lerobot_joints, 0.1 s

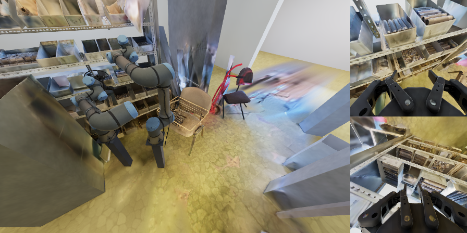R joints -44 -90 -84 -62 71 170, 586 49 671, 61 16 -78, -63 69 -35, 34. L joints -40 -37 -145 -48 63 28, 374 292 475, 71 15 -69, 21 -98 0, 88. Camera -583 -447 1065, 71 3 -70, 4 -100 0
{"right_j1.pos": -44.4, "right_j2.pos": -89.6, "right_j3.pos": -84.2, "right_j4.pos": -61.9, "right_j5.pos": 70.9, "right_j6.pos": 170.3, "right_grip.pos": 39, "left_j1.pos": -39.6, "left_j2.pos": -37.1, "left_j3.pos": -145.0, "left_j4.pos": -47.8, "left_j5.pos": 63.2, "left_j6.pos": 28.0, "left_grip.pos": 100}

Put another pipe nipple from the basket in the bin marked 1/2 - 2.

{"right_j1.pos": -54.2, "right_j2.pos": -89.0, "right_j3.pos": -92.5, "right_j4.pos": -61.6, "right_j5.pos": 75.0, "right_j6.pos": 161.1, "right_grip.pos": 38, "left_j1.pos": -39.6, "left_j2.pos": -37.1, "left_j3.pos": -145.0, "left_j4.pos": -47.8, "left_j5.pos": 63.2, "left_j6.pos": 28.0, "left_grip.pos": 100}
